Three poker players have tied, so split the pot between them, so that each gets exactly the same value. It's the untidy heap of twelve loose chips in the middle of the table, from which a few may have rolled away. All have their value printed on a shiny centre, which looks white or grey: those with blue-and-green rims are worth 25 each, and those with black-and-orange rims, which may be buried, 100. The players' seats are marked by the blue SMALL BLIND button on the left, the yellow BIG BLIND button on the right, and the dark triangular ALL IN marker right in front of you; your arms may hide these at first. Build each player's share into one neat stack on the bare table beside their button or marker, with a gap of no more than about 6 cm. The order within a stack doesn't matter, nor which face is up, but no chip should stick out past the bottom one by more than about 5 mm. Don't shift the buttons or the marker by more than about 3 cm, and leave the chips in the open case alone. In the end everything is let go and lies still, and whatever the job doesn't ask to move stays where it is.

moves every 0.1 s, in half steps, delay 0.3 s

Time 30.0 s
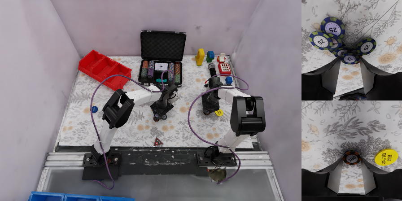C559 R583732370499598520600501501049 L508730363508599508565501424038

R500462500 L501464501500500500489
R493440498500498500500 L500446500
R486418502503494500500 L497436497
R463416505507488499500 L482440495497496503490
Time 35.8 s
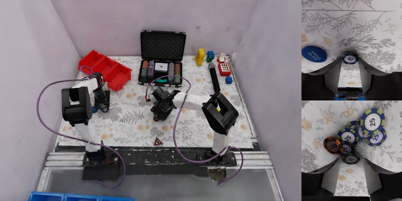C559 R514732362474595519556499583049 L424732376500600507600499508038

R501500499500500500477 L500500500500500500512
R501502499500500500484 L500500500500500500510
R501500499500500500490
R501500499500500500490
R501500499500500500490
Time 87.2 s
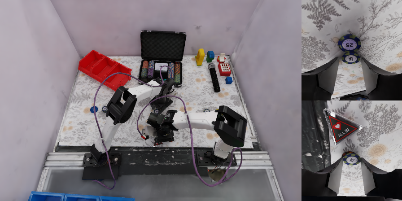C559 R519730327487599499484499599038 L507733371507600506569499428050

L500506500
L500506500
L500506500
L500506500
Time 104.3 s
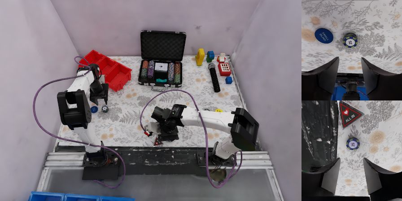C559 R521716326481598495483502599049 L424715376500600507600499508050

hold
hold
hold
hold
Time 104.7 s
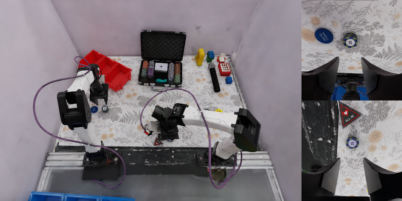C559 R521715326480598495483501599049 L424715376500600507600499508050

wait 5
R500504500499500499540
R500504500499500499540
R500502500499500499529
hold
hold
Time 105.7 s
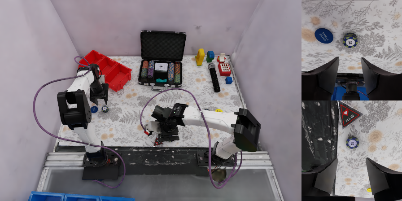C559 R521715326481598495483502599088 L424715376500600507600499508050

hold
hold
hold
hold
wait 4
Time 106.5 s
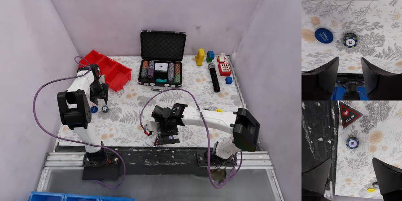C559 R521715326481598495483502599090 L424715376500600507600499508050

hold
hold
hold
hold
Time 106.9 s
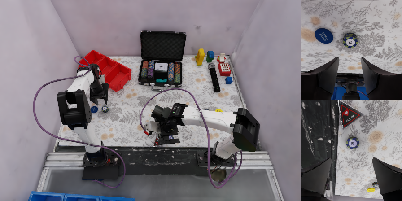C559 R521715326481598495483502599090 L424715376500600507600499508050

hold
hold
hold
hold
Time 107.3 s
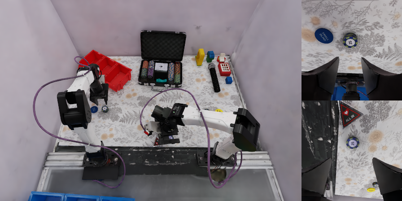C559 R521715326481598495483502599090 L424715376500600507600499508050

hold
hold
hold
hold
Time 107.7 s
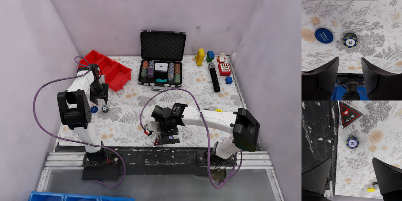C559 R521715326481598495483502599090 L424715376500600507600499508050

done
